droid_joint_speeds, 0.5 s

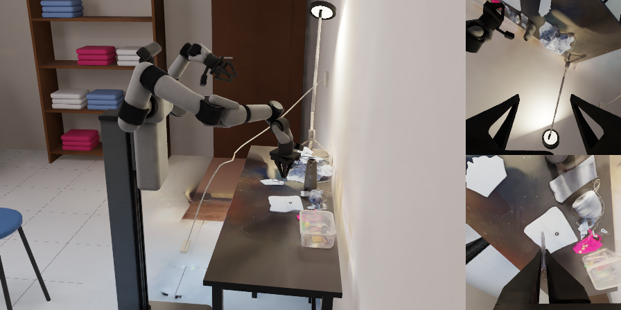R joints -66 12 -63 -74 11 79 -56, 507 -53 111, -1 0 -100, 86 -51 -1, 7. L joints 43 71 128 -141 28 -37 -88, 278 252 420, 81 1 -59, -31 86 -40, 89. Camera 494 -1752 807, -10 93 -34, 99 11 0

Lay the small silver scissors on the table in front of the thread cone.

[-0.16, 0.02, -0.29, -0.02, -0.14, -0.61, -0.27, 0.98, 0.00, 0.00, 0.00, 0.00, 0.00, 0.00, 0.00, 0.01]
